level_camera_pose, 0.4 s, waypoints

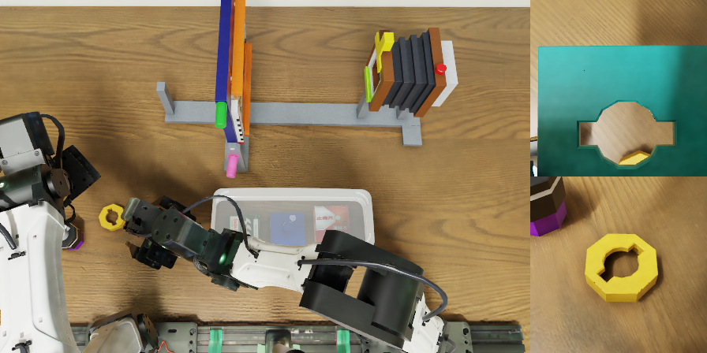R -226 818 184, -78 53 34, 39 -2 92, 73. L -347 725 237, -32 89 33, 73 0 69, 69. Camera 890, 1 94 33, 100 -1 0
R444705296422553534539498592073 L413681309468589533573500569069

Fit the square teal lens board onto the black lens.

R438709299423553535540499591074 L409688296465588530565500576058
